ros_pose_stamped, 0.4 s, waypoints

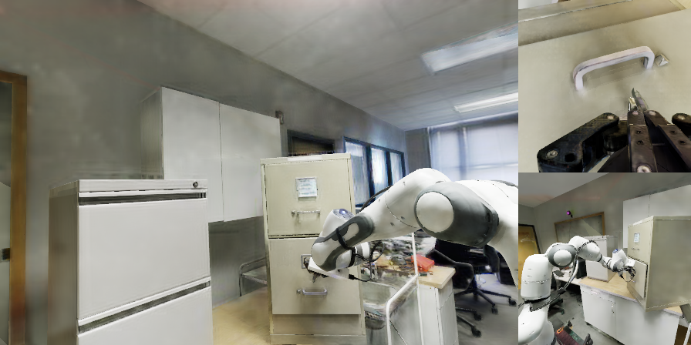R 695 -307 275, 57 -24 -79, 71 62 33, 0. Camera 46 524 628, 75 -66 8, -65 -75 -5
pose: {position: {x: 0.6951, y: -0.3071, z: 0.2753}, orientation: {x: 0.436, y: 0.838, z: 0.028, w: 0.326}}
gripper: {position: 0.0000}

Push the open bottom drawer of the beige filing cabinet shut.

pose: {position: {x: 0.7215, y: -0.3363, z: 0.2763}, orientation: {x: 0.429, y: 0.841, z: 0.028, w: 0.328}}
